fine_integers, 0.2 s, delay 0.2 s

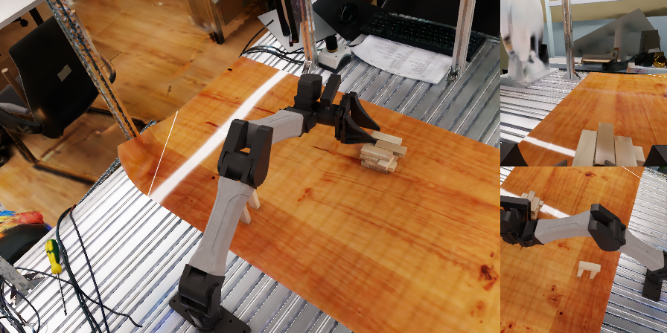R 598 -58 64, 29 -96 -5, -96 -29 -1, 42. Camera -165 -516 1002, 41 53 -74, 63 -76 -19
59816,-5752,6408,14634,-10916,13971,4198

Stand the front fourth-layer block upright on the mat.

60065,-5601,5991,15011,-10793,14003,4185
